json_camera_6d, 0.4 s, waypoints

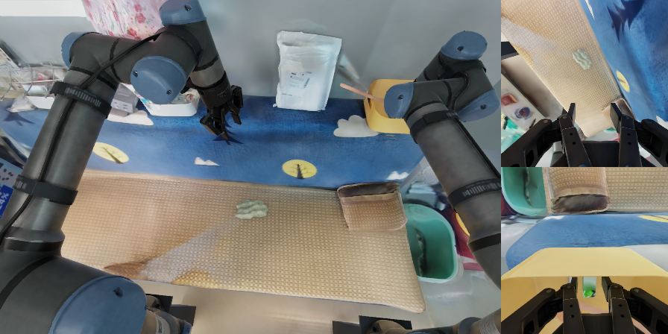R 502 -166 847, 6 35 93, -99 -6 9, 35. L -53 -106 686, 22 54 81, 57 -75 34, 52. Camera 1510, -5 -49 -87
{"right": {"position": [0.502, -0.166, 0.847], "rotation": [-0.090, 0.935, -0.344, -0.994, -0.064, 0.087], "gripper": 0.035}, "left": {"position": [-0.053, -0.106, 0.686], "rotation": [-0.795, -0.382, 0.471, 0.565, -0.750, 0.345], "gripper": 0.052}}

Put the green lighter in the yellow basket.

{"right": {"position": [0.497, -0.211, 0.761], "rotation": [-0.099, 0.916, -0.389, -0.993, -0.069, 0.090], "gripper": 0.036}, "left": {"position": [-0.053, -0.106, 0.686], "rotation": [-0.795, -0.382, 0.471, 0.564, -0.750, 0.346], "gripper": 0.052}}
